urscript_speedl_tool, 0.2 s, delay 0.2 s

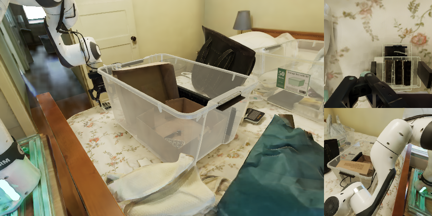R -328 502 930, 19 93 -30, -84 0 -54, 64. Camera 538, -3 51 86, 100 5 0

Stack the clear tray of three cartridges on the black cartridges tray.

speedl(in_tool([0.003, 0.001, -0.001, 0.00, 0.00, 0.00]), a=5)
rq_move(13)
